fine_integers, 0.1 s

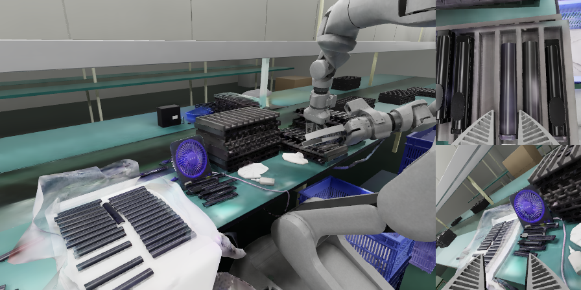R 325 54 201, 62 75 -24, 47 -60 -65, 54. L 478 -253 80, 13 -22 -97, -99 6 -14, 27. Camera -94 782 490, 71 -60 -36, -64 -77 0
32489,5435,20084,-19494,-1405,-10530,5365,47766,-25339,8042,20858,-22419,3816,2686

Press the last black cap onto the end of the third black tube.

32497,5435,20100,-19502,-1402,-10516,5458,47723,-25266,8650,20906,-22369,3770,2688
